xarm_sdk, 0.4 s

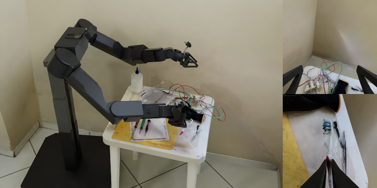R 645 -128 51, 57 24 -79, 78 -45 43, 10. L 693 167 303, 94 -9 -33, 0 -97 26, 99. Camera 550 -1547 1232, -9 82 -56, 99 11 0
right.set_servo_cartesian([645.4, -127.9, 50.6, 151.5, -26.4, 73.8])
right.set_gripper_position(81)
left.set_servo_cartesian([693.3, 166.7, 302.6, 142.2, -65.0, 35.2])
left.set_gripper_position(845)

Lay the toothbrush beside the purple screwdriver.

right.set_servo_cartesian([577.1, -122.0, 53.0, 153.6, -28.2, 80.1])
right.set_gripper_position(0)
left.set_servo_cartesian([693.2, 166.8, 302.5, 142.1, -65.1, 35.3])
